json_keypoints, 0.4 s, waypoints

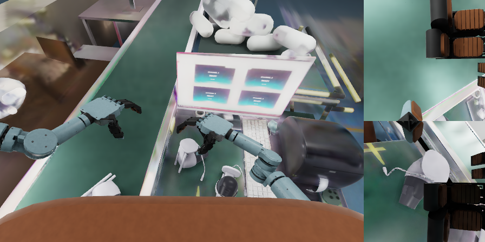R 425 -37 169, -33 34 -88, -86 -49 13, 108, tips -77 -55 120, -107 -176 112, -84 -189 108, -14 -81 61, 5 -92 52. L 473 249 216, -18 -4 -98, 97 -15 -17, 122, tips -79 56 118, -108 192 103, -82 203 99, -12 82 60, 8 91 52. Base. Camera 62 3 775, 62 2 -79, 1 -100 -1
{"right": {"points": [465.2, -77.3, 274.7, 480.2, -5.1, 160.5, 370.4, -68.1, 177.7], "thumb": [-77.1, -54.7, 119.9], "index": [-107.4, -175.8, 112.3], "middle": [-83.5, -188.9, 108.0], "ring": [-14.1, -81.2, 61.3], "little": [5.5, -91.6, 52.5]}, "left": {"points": [494.5, 253.5, 334.0, 542.2, 237.8, 204.0, 404.3, 259.3, 228.0], "thumb": [-78.9, 55.8, 118.2], "index": [-107.9, 192.1, 102.5], "middle": [-82.2, 202.9, 99.4], "ring": [-12.1, 82.2, 60.4], "little": [8.3, 91.2, 51.6]}, "base": [0.0, 0.0, 0.000]}

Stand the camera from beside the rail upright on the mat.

{"right": {"points": [465.2, -77.5, 258.4, 479.8, -5.6, 144.3, 370.8, -68.0, 161.4], "index": [-107.3, -175.6, 112.4], "middle": [-83.4, -188.7, 108.2], "ring": [-14.1, -81.4, 61.7], "little": [5.5, -91.7, 52.8]}, "left": {"points": [494.4, 253.3, 333.9, 543.2, 237.5, 203.7, 403.2, 259.4, 228.0], "thumb": [-78.6, 56.7, 117.9], "index": [-107.6, 191.6, 102.8], "middle": [-81.9, 202.4, 99.7], "ring": [-12.1, 82.4, 61.0], "little": [8.3, 91.3, 51.9]}, "base": [-0.2, -0.1, 0.000]}
